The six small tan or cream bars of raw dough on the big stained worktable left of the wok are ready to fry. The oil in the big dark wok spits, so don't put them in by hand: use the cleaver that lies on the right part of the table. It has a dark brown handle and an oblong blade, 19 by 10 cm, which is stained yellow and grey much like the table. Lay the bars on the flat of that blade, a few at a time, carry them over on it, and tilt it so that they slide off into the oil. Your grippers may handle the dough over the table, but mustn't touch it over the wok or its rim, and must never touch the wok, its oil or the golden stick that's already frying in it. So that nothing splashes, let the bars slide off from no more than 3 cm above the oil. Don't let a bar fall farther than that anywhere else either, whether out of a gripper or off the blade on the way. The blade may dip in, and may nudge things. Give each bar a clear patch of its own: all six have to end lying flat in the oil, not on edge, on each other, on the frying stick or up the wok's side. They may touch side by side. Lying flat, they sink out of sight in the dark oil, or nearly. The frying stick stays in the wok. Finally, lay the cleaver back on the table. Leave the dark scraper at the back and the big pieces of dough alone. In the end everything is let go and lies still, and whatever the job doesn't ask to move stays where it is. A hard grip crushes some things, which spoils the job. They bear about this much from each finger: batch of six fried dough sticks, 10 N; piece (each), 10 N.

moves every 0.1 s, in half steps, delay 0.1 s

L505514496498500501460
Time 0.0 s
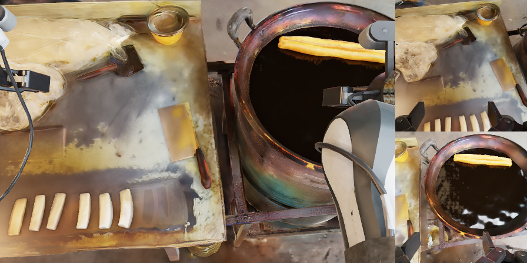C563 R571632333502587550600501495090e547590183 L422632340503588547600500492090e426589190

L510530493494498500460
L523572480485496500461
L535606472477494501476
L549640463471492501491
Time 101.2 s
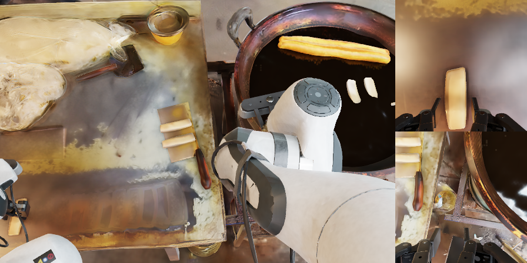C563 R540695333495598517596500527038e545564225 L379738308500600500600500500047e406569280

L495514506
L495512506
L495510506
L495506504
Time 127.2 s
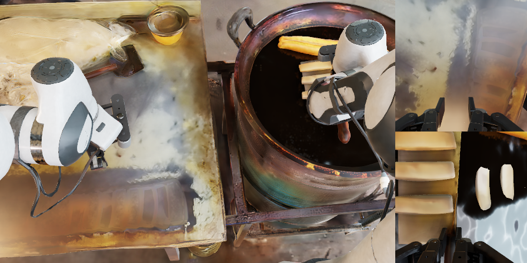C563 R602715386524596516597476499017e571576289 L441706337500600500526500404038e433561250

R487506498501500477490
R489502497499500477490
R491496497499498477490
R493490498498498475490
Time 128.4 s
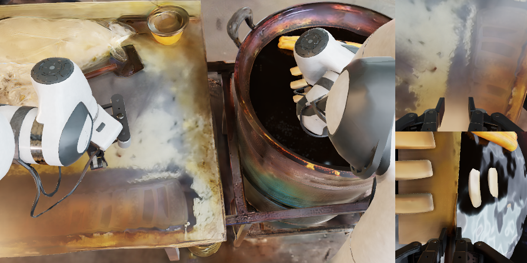C563 R601713385547586517588452498017e562575291 L441706337500600500526500404038e433561250

R575506505
R582508507498494501490
R585512509498492501490
R583516511498492501490
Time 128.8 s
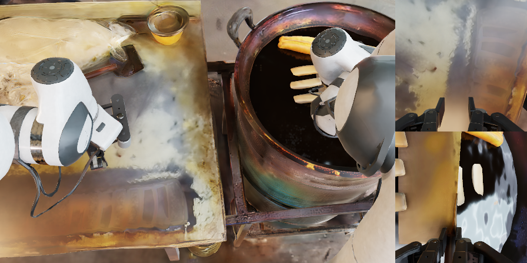C563 R611711383549586516587451495017e565575290 L441706337500600500526500404038e433561250

R574518514497492503490
R566522517497492503490
R548510518497492503490
R533496519497492503490
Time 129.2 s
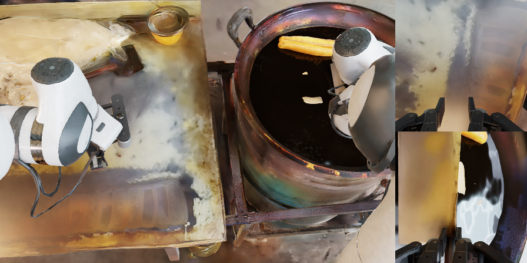C563 R622709383549585516587451495017e568575289 L441706337500600500526500404038e433561250

R516466518497492505490
R505436515496494508490
R491422511497494518490
R480416504496494528490
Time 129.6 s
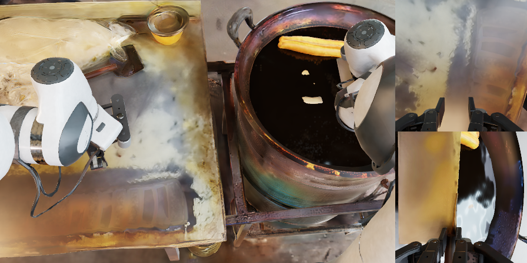C563 R625703385548586517587452496017e569574287 L441706337500600500526500404038e433561250

R464446499498494547490
R451482492498494559490
R444520490497494564490
R443546491499494563490
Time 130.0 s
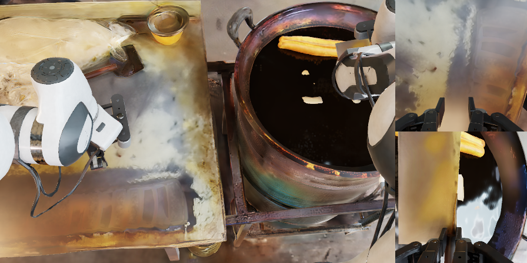C563 R620693386528594517596472497017e569570280 L441706337500600500526500404038e433561250

R453550496499496551490
R464546505501496537490
R479538513502496525490
R488532516503496516490
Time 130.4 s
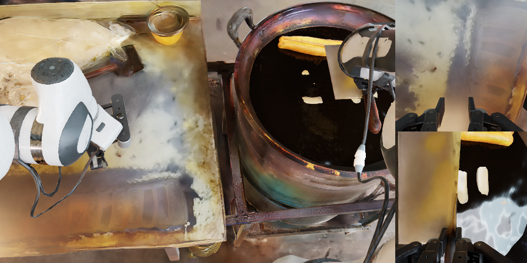C563 R613696383506599516600494497017e571570279 L441706337500600500526500404038e433561250

R495528518504498511490
R498524520503498510490
R500522519503498510490
R500522519503498510490
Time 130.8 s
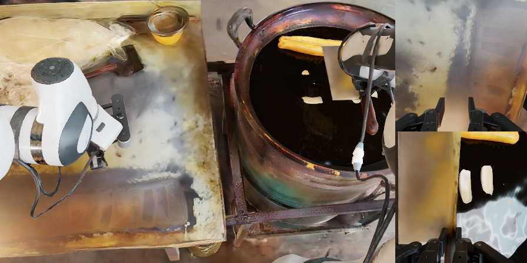C563 R612697383504599516600497498017e572571279 L441706337500600500526500404038e433561250

R502520518502496508490
R505516517502498506490
R505510515
R501502510
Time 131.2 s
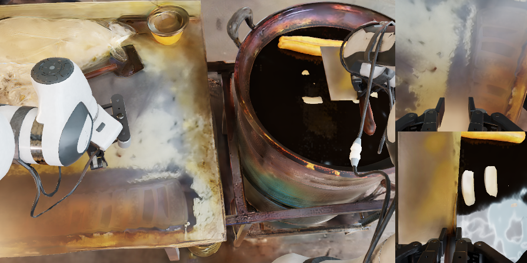C563 R612700384500599517600500498017e574572281 L441706337500600500526500404038e433561250

R499496504
R497494499
R496494495
R498496492
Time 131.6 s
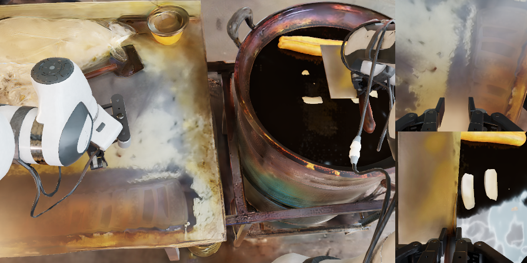C563 R613701386499599517600501499017e575573282 L441706337500600500526500404038e433561250

R498496492
R498496492
R498496492
R498496492
R498496492
R498496492
R498496492
R498496492
R498496494
R499498496
hold
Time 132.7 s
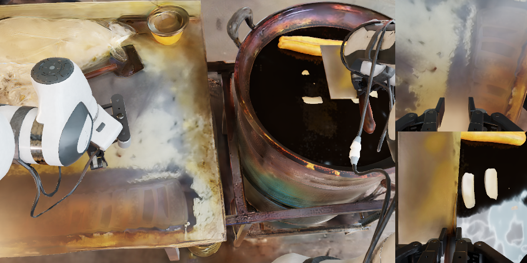C563 R612700385499599517600501499017e574572282 L441706337500600500526500404038e433561250

hold
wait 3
R487488498500498500490
R473476496
R430464485500494500490
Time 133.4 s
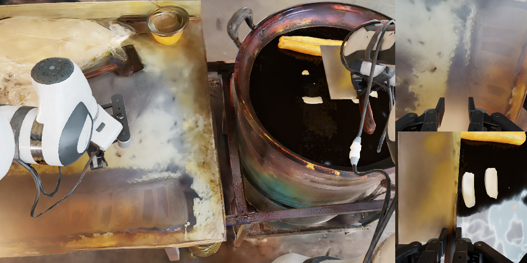C563 R612700385499599517600501499017e573572281 L441706337500600500526500404038e433561250

R389456474500492500490
R345464461500490500490
R320474448499490498490
R310484443499490498490
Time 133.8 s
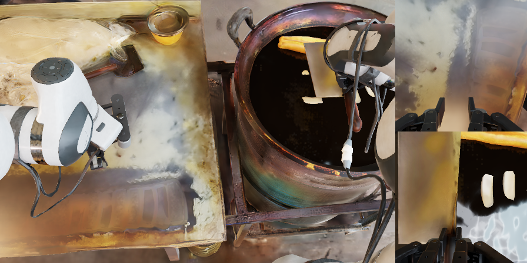C563 R597695383498598518600501504017e568568276 L441706337500600500526500404038e433561250

R310490443499490498490
R317492445501490497490
R320492450501490497490
R324492453501492497490
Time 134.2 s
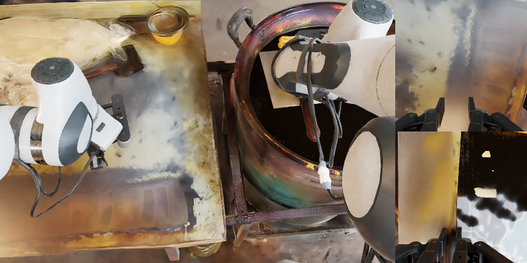C563 R567695376497599516599501512017e557564268 L441706337500600500526500404038e433561250

R322492456504492499490
R321506458504490499490
R320520461504490499490
R320550461504490499490
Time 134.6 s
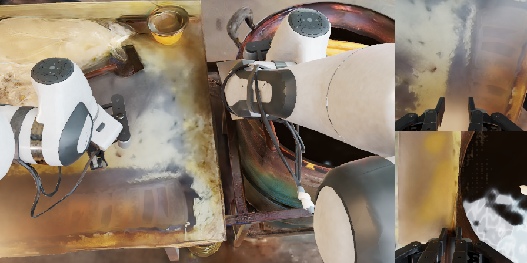C563 R539696368496599516598501518017e550563263 L441706337500600500526500404038e433561250

R320576463504490499490
R335608471502490499490
R342634479501490502490
R376652493497492505490
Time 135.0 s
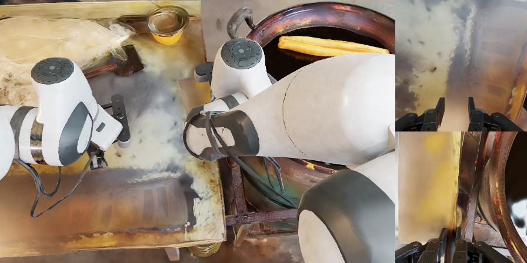C563 R515704360498598518597497524017e547564267 L441706337500600500526500404038e433561250

R408660506496496508490
R444646522496498508490
R468632531
R479600532
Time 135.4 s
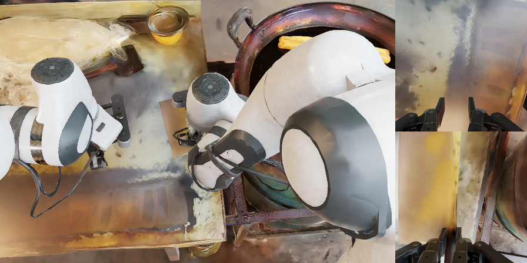C563 R503724356496598517597500526017e547572285 L441706337500600500526500404038e433561250

R480574529
R478548524
R479532521
R483526518
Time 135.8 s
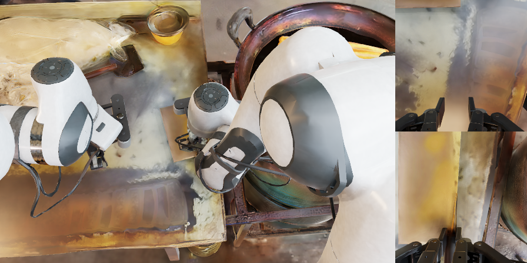C563 R503734358495599516597501526017e544578295 L441706337500600500526500404038e433561250

R484524516
R485524513
R485526513
R485524511
